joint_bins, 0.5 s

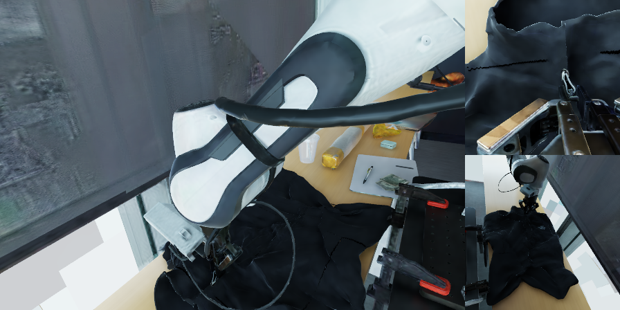R joints 52 60 -31 -86 42 136 100, 625 302 74, 1 3 -100, 99 -14 0, 15. Camera 328 571 511, 58 -70 -41, -79 -61 -9

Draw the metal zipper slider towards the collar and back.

129 132 128 139 126 122 134 0
